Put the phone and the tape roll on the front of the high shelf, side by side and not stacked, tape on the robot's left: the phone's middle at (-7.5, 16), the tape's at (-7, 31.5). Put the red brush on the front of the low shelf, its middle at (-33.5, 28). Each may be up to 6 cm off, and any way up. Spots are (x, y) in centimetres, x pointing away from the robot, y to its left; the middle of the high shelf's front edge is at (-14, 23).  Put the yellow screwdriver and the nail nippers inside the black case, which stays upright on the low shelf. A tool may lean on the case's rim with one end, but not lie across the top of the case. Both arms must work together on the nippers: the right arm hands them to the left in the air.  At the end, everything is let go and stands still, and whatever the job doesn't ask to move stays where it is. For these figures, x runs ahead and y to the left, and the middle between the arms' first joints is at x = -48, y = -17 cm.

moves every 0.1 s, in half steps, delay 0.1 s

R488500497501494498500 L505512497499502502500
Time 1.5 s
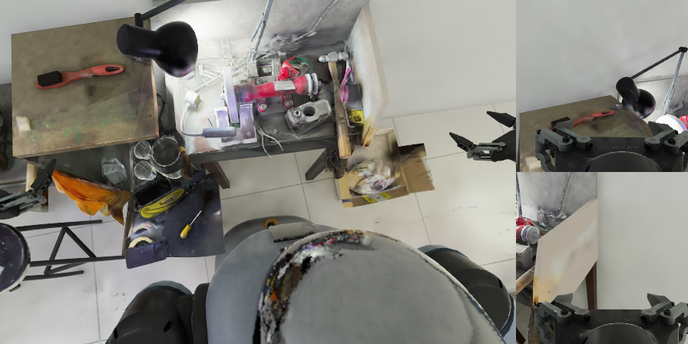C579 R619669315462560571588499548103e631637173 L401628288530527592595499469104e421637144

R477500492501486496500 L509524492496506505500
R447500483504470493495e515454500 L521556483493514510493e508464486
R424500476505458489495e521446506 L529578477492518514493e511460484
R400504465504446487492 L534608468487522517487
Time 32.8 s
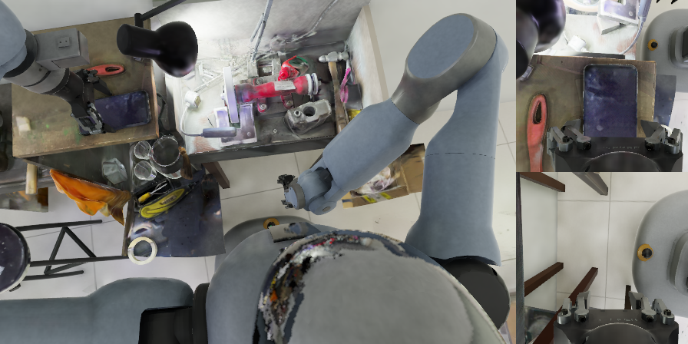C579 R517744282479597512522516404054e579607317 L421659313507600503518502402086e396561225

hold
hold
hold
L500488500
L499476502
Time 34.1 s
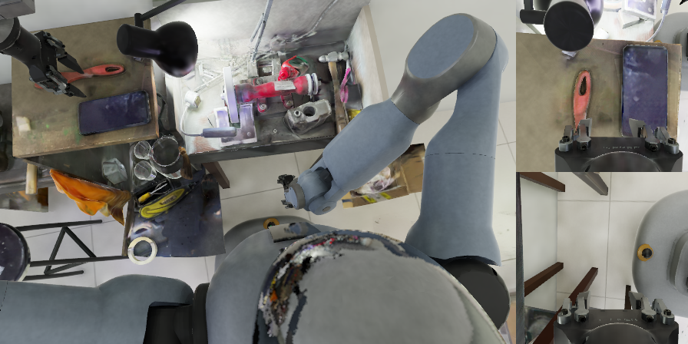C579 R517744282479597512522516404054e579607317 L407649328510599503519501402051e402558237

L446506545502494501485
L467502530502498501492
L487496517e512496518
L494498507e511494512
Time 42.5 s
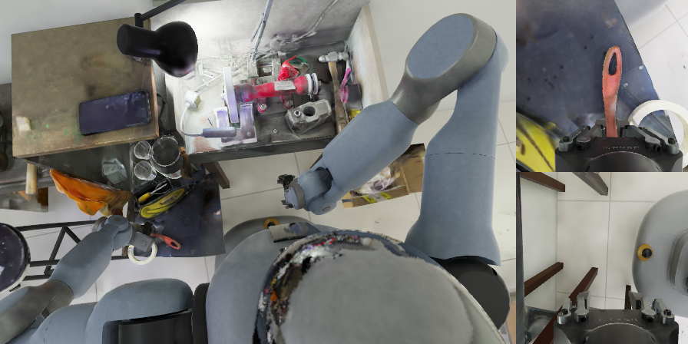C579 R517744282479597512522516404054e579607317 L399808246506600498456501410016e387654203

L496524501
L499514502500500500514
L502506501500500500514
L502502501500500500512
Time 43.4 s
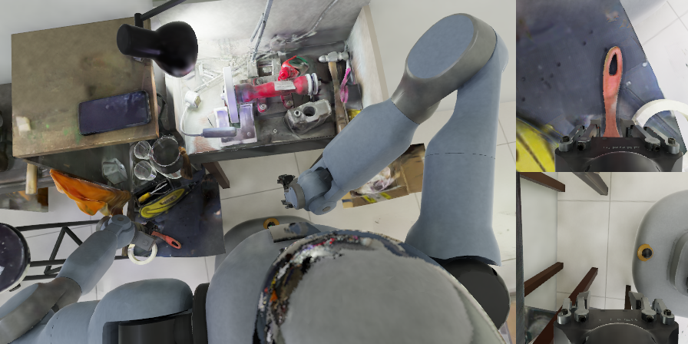C579 R517744282479597512522516404054e579607317 L398811247506600497456500410028e388657204

L499448496501496498500
L505432491501492498500
L496452472499474496500
L499478454500456492500
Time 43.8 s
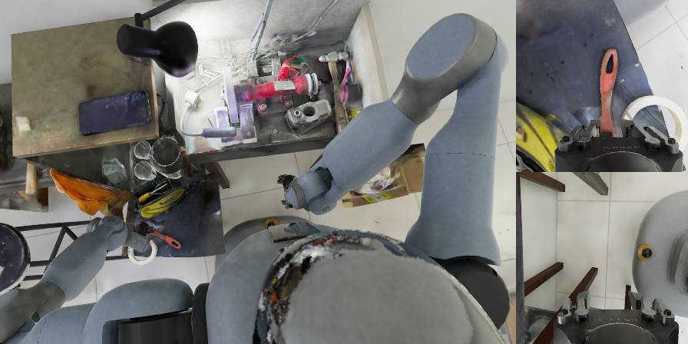C579 R517744282479597512522516404054e579607317 L397801245507600498462501407028e385649202

L484502433498444491500
L477508429498438491500
L469512427498436493500
L467512424498438493500e507492462
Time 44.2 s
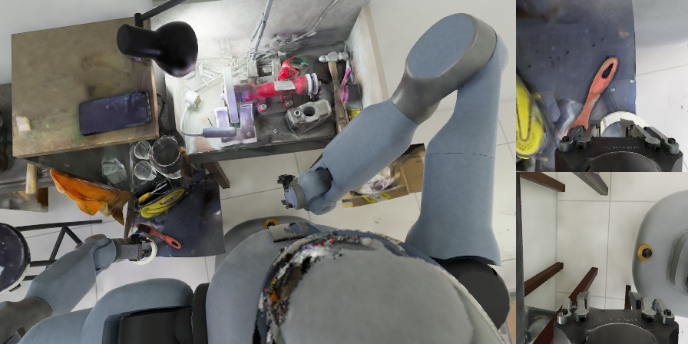C579 R517744282479597512522516404054e579607317 L396801235515599503503503400028e383643197

L470510435498446493500e511498462
L478510440498450493500
L482506460499466498500
L488504470498480499500
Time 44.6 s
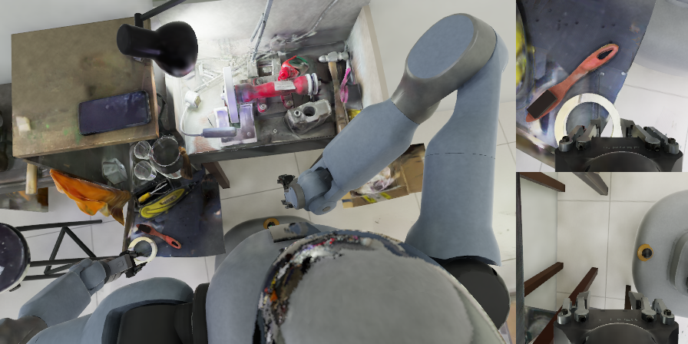C579 R517744282479597512522516404054e579607317 L391803223517598508540501408028e385642192

L494502490501490498500
L497502495
hold
hold
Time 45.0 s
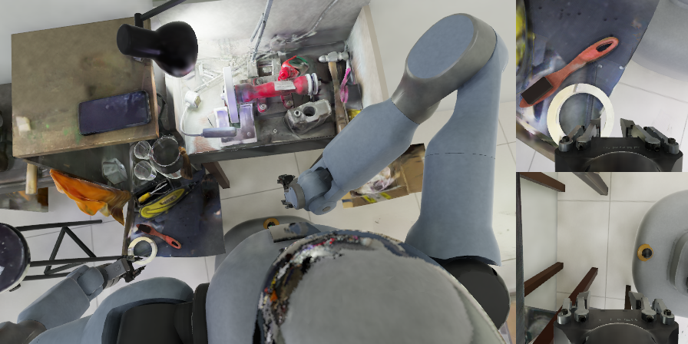C579 R517744282479597512522516404054e579607317 L390803221518598509546500411028e385643190

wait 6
L502516501
L502532501
L501540504
L496538505
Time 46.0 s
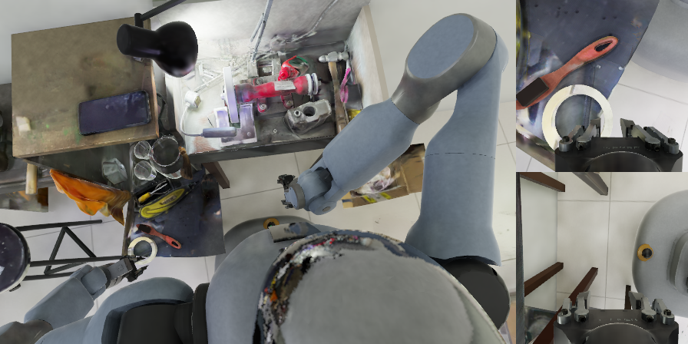C579 R517744282479597512522516404054e579607317 L391807221518598509546500411028e387647189

L495524505499500502472
L495508503499500502472
L493500502499502502482
L496500501499502502487
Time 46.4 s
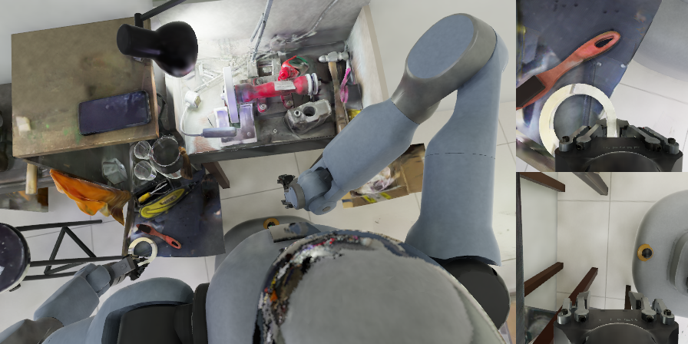C579 R517744282479597512522516404054e579607317 L391811221518598509546500411014e389651189

L496500501499500502487
L496500501500500500487
L496500501
L496500501
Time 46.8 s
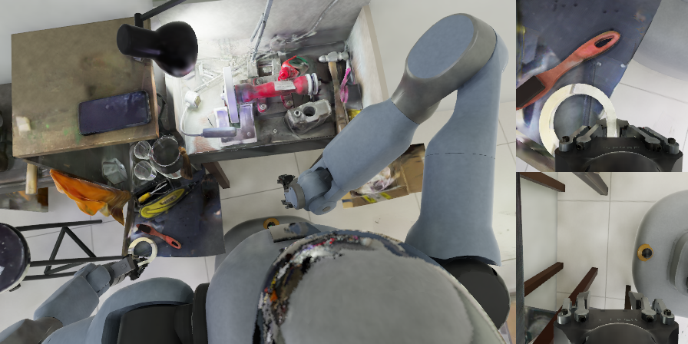C579 R517744282479597512522516404054e579607317 L391811221518598509546500411014e389651189

hold
hold
hold
hold
hold
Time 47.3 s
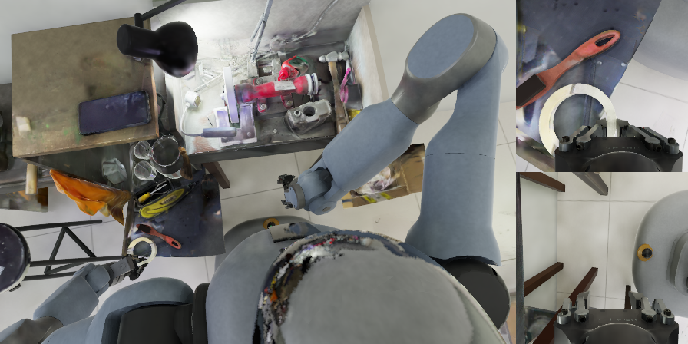C579 R517744282479597512522516404054e579607317 L391811221518598509546500411014e389651189

hold
L500488500
L501474498
L505440495
L510414494
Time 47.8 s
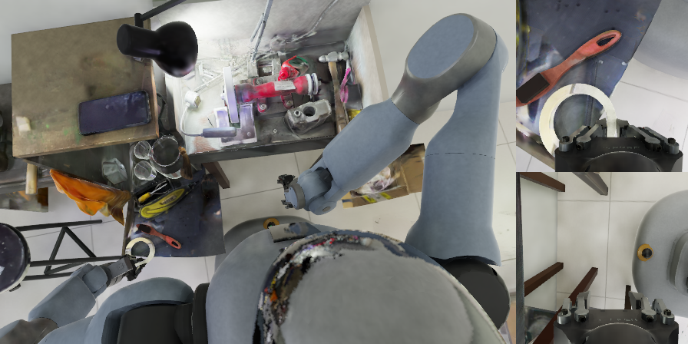C579 R517744282479597512522516404054e579607317 L390807221517598509546500411014e387646191

L515390506502500501490
L528378518
L539370525501498496490
L535370529
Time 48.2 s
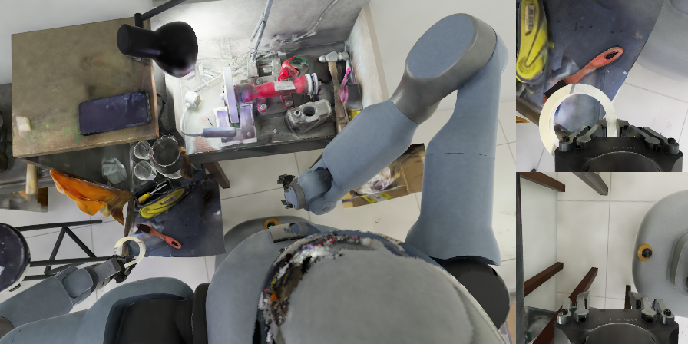C579 R517744282479597512522516404054e579607317 L388785225514598511548503413014e379621202

L540370522499498496490
L536370521e532378667
L534370520499498498490e550384645
L532372519499496498490
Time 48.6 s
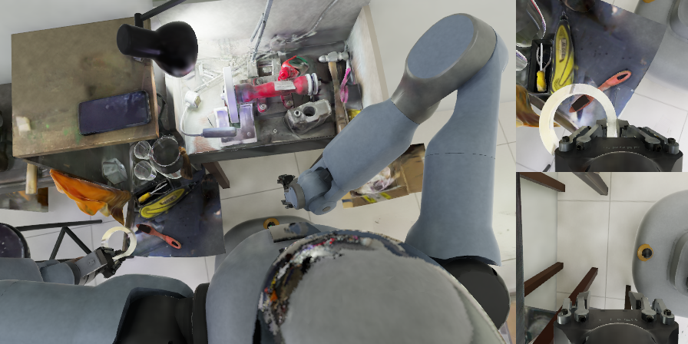C579 R517744282479597512522516404054e579607317 L391758233514598514550505414014e382594232

L532370519499494498490
L525368530501494498490
L524368532502494499490
L523370529
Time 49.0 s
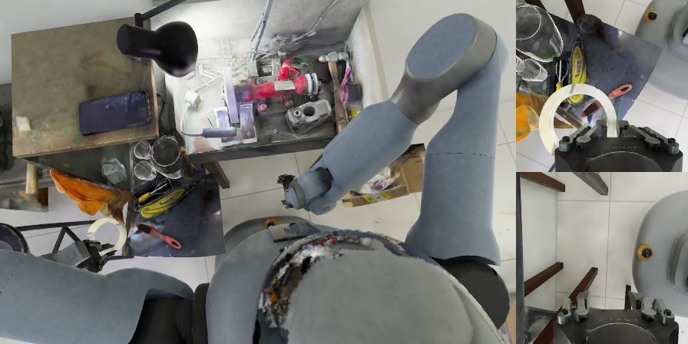C579 R517744282479597512522516404054e579607317 L394731239513598514553505415014e397570248

L521370529502496501490e601384481
L514370531502496501490e605386453
L512370537505496497490
L506370539505498497490
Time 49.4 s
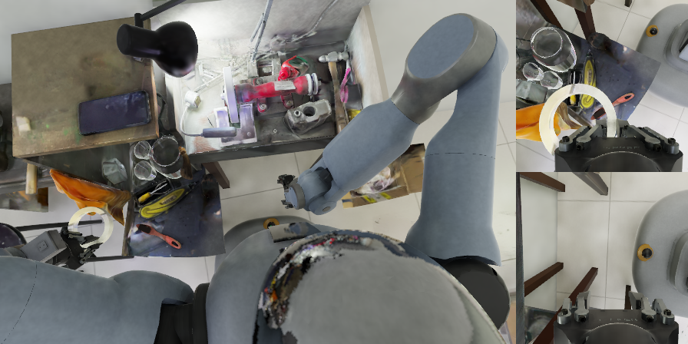C579 R517744282479597512522516404054e579607317 L396704245513598516555506417014e418548245

L498372535504498499490e603428431
L494372536504500499490e591438405
L486368544509502498490
L483368545509504498490
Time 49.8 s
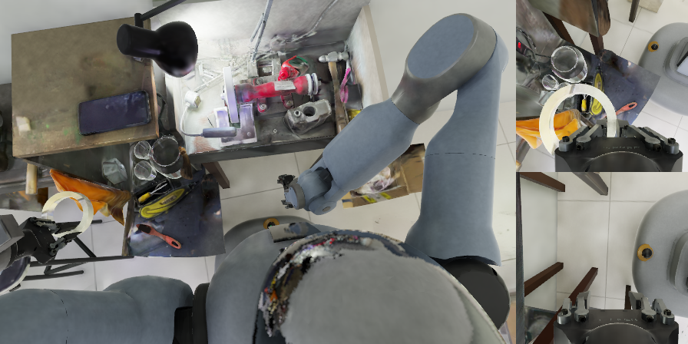C579 R517744282479597512522516404054e579607317 L396677253515597519556507417014e438534234

L479384550504504499490e543480429
L479398559502504499490e515488417
L484420587
L483442597498504499490
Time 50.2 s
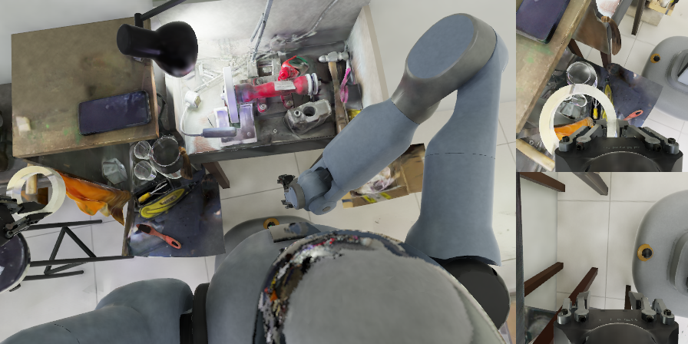C579 R517744282479597512522516404054e579607317 L393655264517596521555508417014e446530223

L487470611492504498490e449512511
L485488627490502499490e428520519
L492496623492502498490
L492500610492504498490
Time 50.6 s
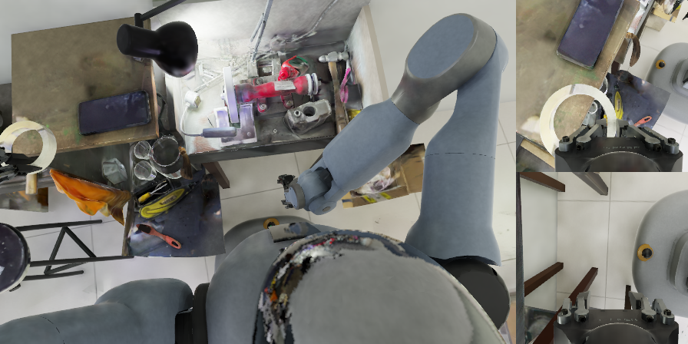C579 R517744282479597512522516404054e579607317 L391649286519597516554503416014e439533227

L492504573494502498490
L493502546e473514521
L499502518e481508501
L504502507
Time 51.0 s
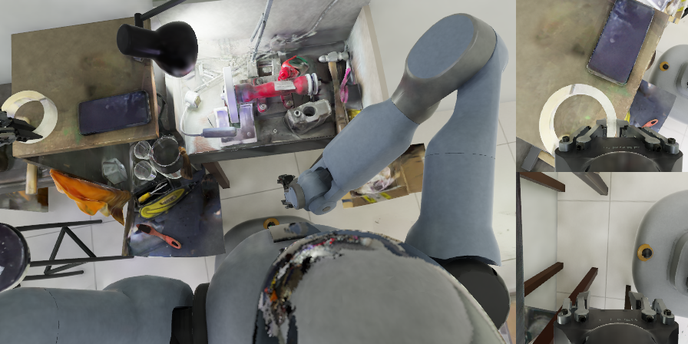C579 R517744282479597512522516404054e579607317 L389649300519597513554501416014e433536236

hold
hold
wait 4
L502510501
L502518501
